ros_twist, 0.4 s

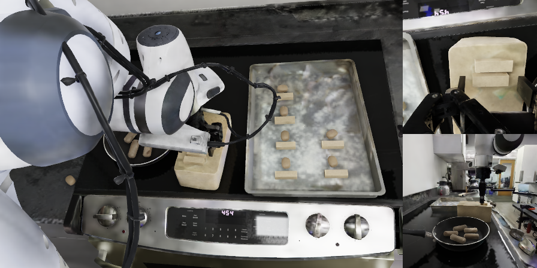R 492 8 102, 0 0 -100, 12 99 0, 69. Camera -4 -208 872, 56 22 -80, 14 -98 -17

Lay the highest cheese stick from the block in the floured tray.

twist: {linear: {x: 0.000, y: -0.001, z: 0.001}, angular: {x: -0.01, y: 0.00, z: -0.01}}
gripper: {position: 0.029}
